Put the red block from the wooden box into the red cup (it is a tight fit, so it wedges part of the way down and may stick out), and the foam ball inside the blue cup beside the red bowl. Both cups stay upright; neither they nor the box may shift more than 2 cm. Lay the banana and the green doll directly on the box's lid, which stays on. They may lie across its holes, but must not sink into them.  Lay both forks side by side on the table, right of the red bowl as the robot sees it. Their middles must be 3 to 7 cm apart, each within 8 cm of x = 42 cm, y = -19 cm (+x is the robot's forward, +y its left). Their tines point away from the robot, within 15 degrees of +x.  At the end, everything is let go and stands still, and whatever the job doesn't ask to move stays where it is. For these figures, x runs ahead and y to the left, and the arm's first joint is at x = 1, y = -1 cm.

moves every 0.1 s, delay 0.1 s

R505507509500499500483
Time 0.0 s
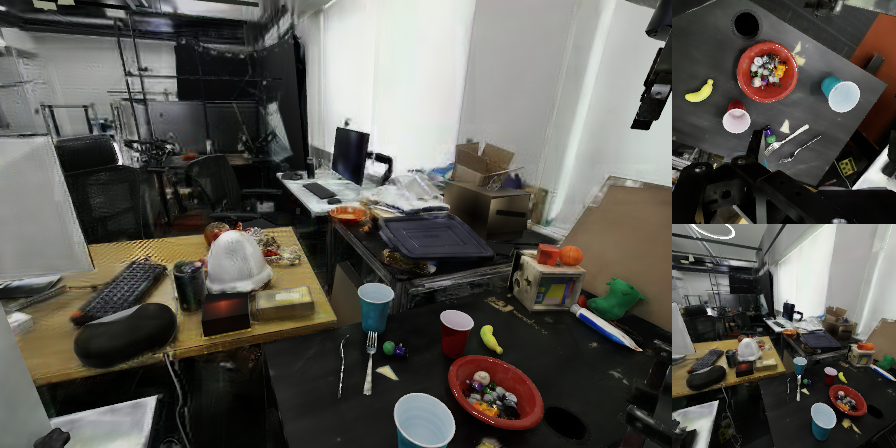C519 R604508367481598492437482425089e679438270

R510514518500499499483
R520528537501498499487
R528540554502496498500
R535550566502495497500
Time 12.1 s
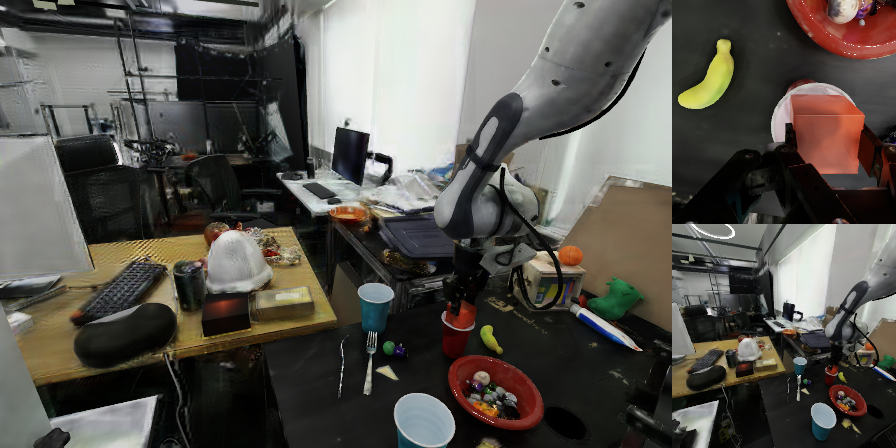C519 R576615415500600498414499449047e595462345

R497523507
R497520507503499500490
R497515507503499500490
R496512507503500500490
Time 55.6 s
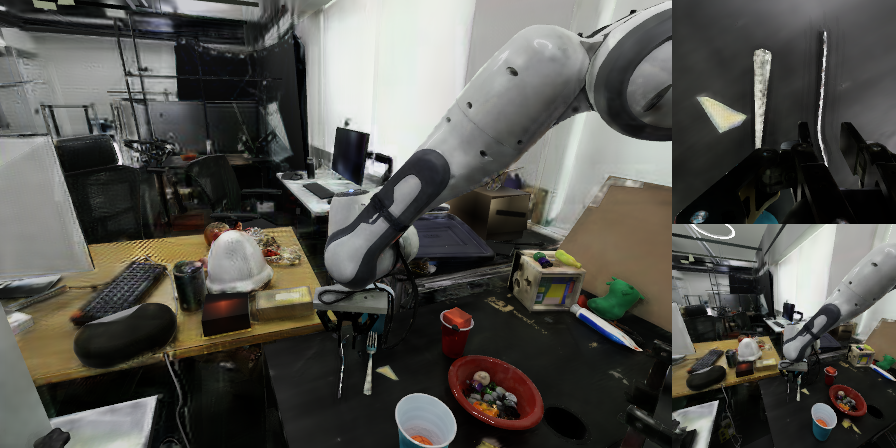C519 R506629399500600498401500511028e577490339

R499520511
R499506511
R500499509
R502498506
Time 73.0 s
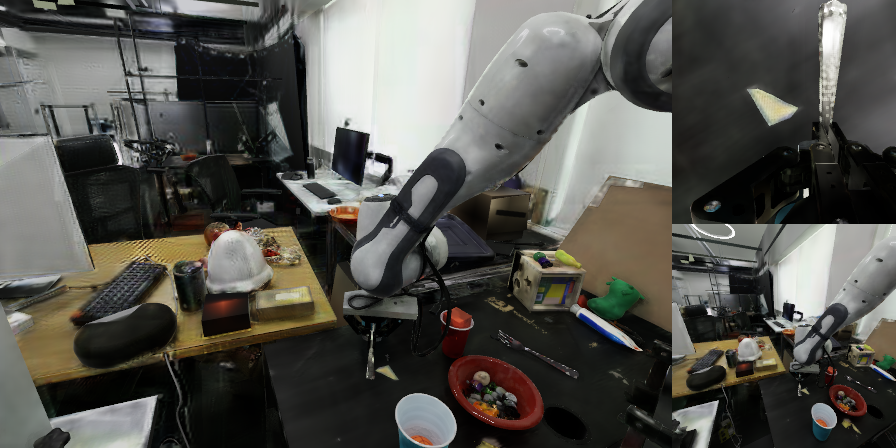C519 R522625399500600502401499510007e580480337

R599438486498480499493
R610457495498479499493
R612470501498477500493
R609476504498476501493
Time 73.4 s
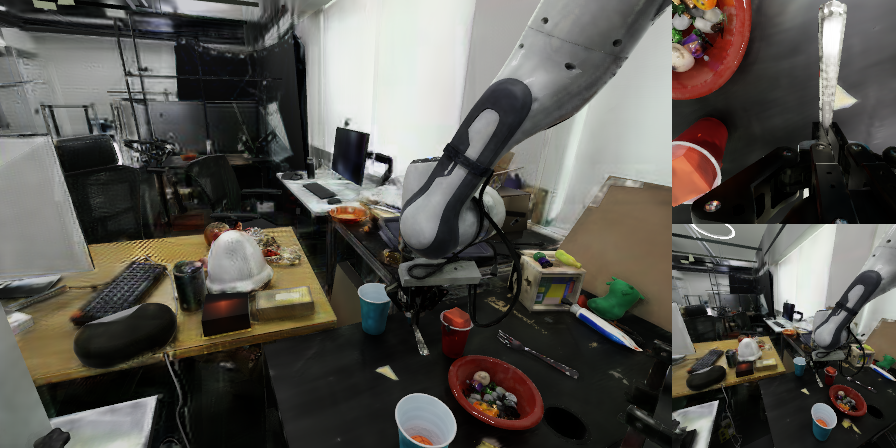C519 R547610398502600501400502492007e591459336

R603477504498476502493
R598477504499476502493
R595477505499476503493
R593477505499476503493
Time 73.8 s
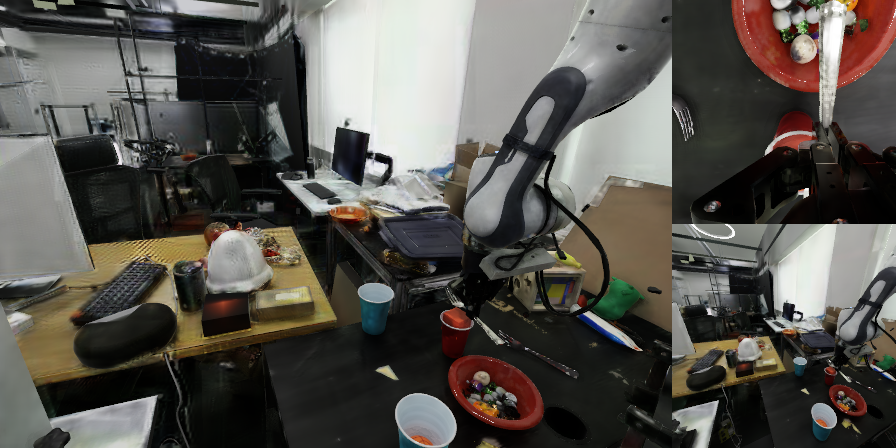C519 R580608402503600500405503470007e606451342

R589492506499477503493
R585506507500478503493
R562536505500479503493
R541561503500481502493
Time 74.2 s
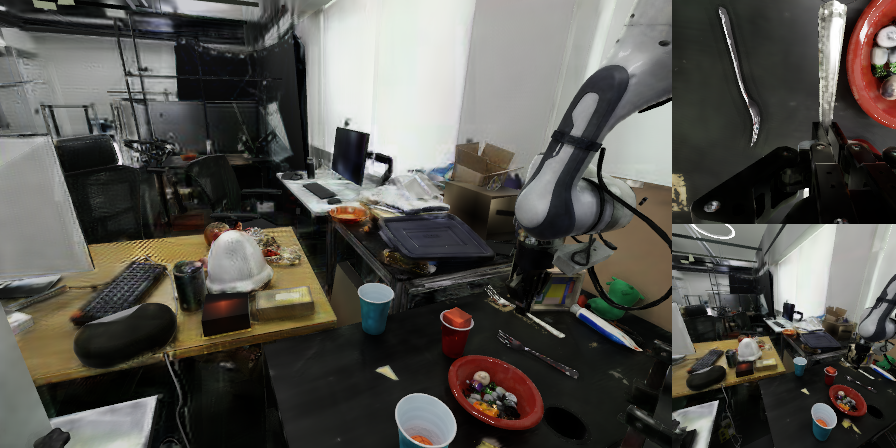C519 R608609404502600500413501450007e619448350

R518581502500485501493
R502593503500489501493
R494582506500493501493
R492567510501496502493
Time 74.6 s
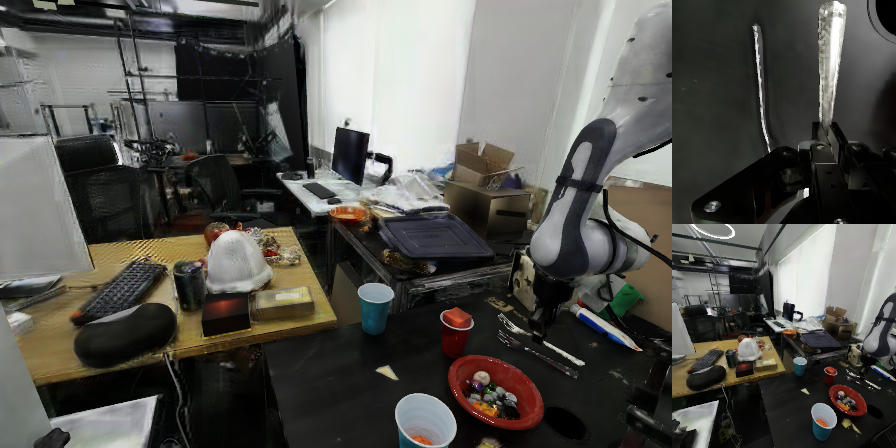C519 R617629402502600499421501439007e624462364

R494542513501497502493
R496522514501498502493
R497508514
R497501513
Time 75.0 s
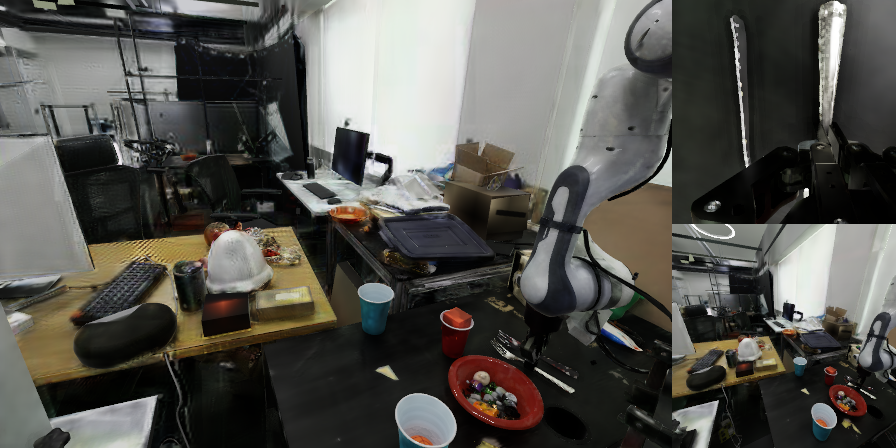C519 R616644402502600499422501437007e621477372

R498499511
R498499509
R499498507
R499498507
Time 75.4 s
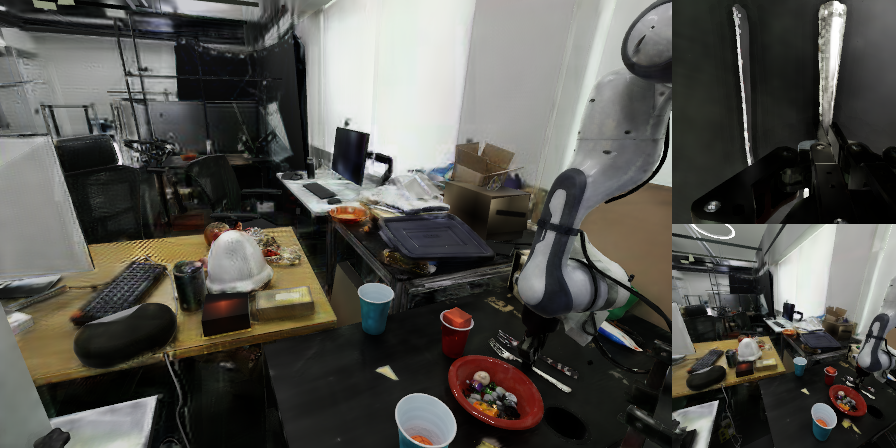C519 R616645403502600499422501437007e621478372

R499497507
R499496507
R499496507
R499496506
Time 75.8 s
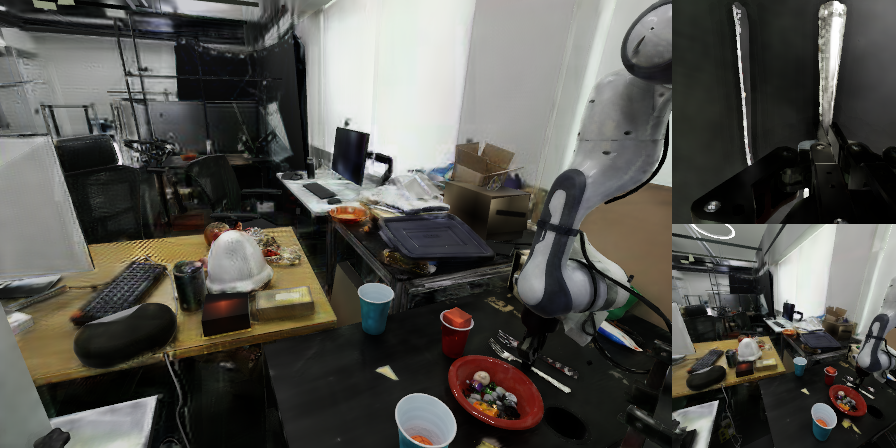C519 R615646403501600499422500437007e622478373

R500497504
R500497502
R499497500
R499497499
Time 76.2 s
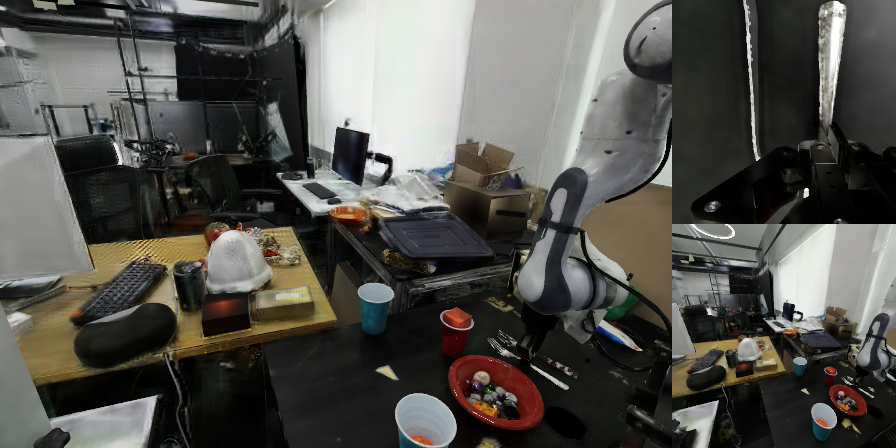C519 R616645405500600500423500436007e623478373

R499498498
R500498499
R500498499
R501498498
R501498498
R501499498
R501499497
R501499497
R501499498
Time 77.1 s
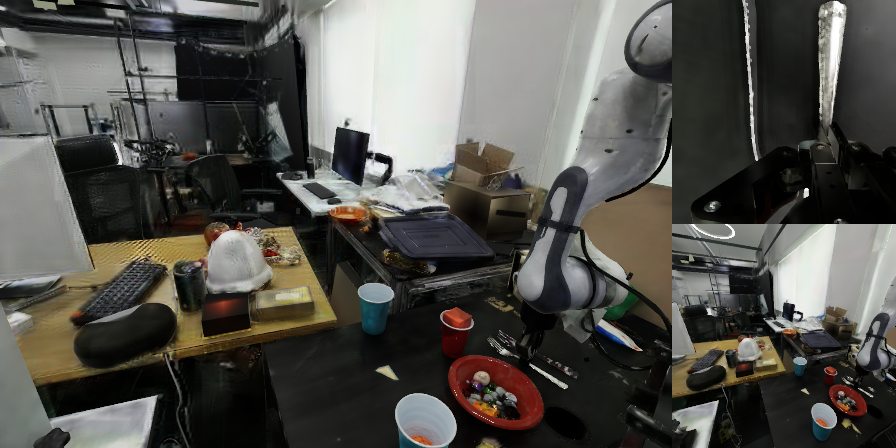C519 R615645405500600500423500436007e623478373

hold
hold
hold
hold
hold
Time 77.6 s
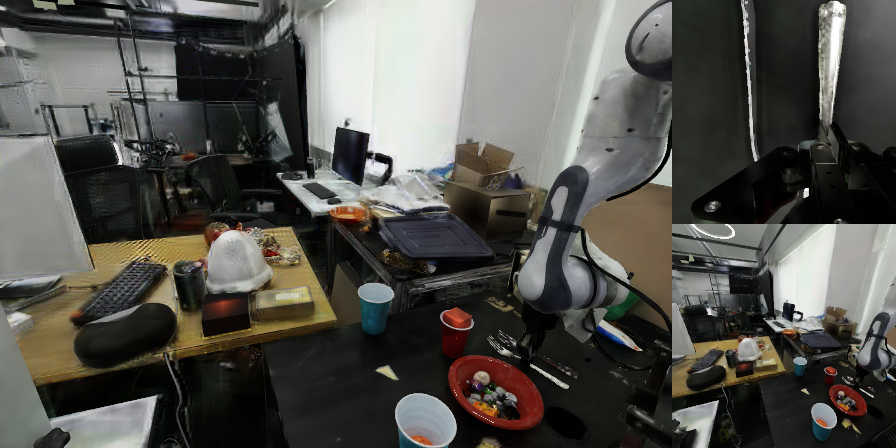C519 R615645405500600500423500436007e623477373

R500501500500500500515
R500501500500500500515
R500501500501500500514
R500500500501500500505
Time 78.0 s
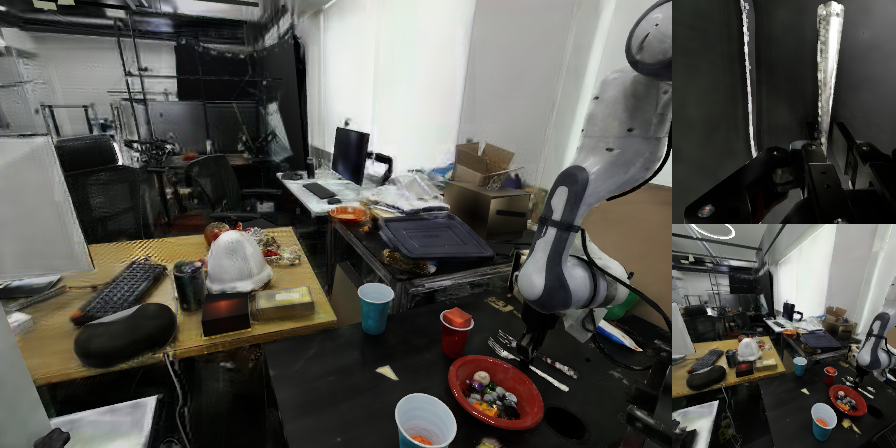C519 R615645404500600499423500436020e624477373

R500486500
R500472501
R500444501
R501420500
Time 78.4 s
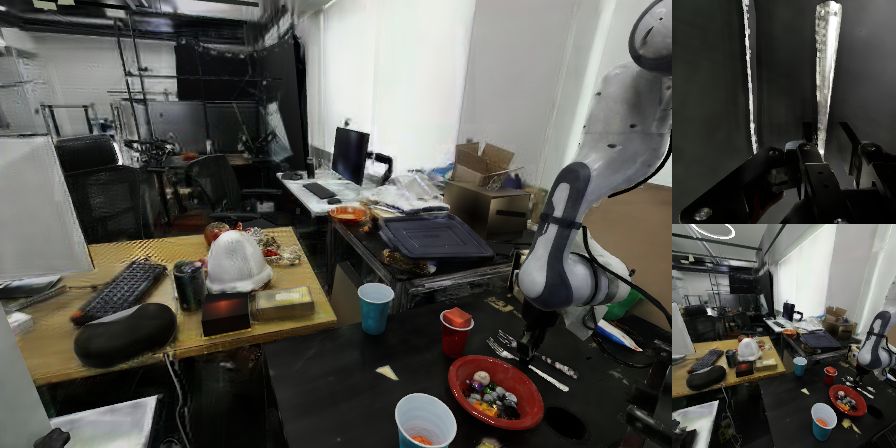C519 R615642405500600500423500436022e624474371

R504401499
R507390497
R511389496499501499540
R514392496499501500540
